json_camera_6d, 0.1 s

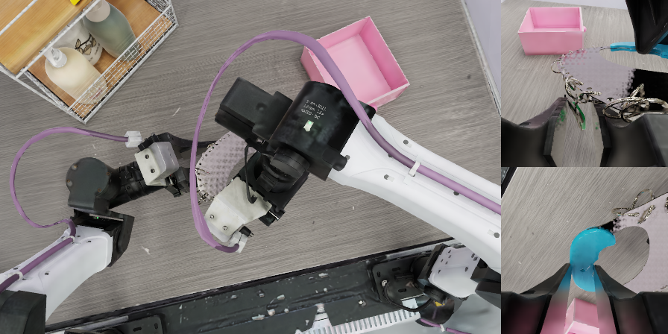R 28 27 590, -27 46 85, -77 -63 10, 28. L -61 -21 635, 93 -37 9, 38 91 -19, 25. Camera 764, 0 -18 -98
{"right": {"position": [0.028, 0.027, 0.590], "rotation": [-0.579, 0.629, -0.518, -0.771, -0.630, 0.096], "gripper": 0.028}, "left": {"position": [-0.061, -0.021, 0.635], "rotation": [0.012, -0.211, -0.977, 0.379, 0.905, -0.191], "gripper": 0.025}}

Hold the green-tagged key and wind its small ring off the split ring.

{"right": {"position": [0.033, 0.030, 0.593], "rotation": [-0.599, 0.618, -0.509, -0.765, -0.630, 0.136], "gripper": 0.000}, "left": {"position": [-0.062, -0.022, 0.631], "rotation": [0.008, -0.198, -0.980, 0.377, 0.909, -0.180], "gripper": 0.025}}
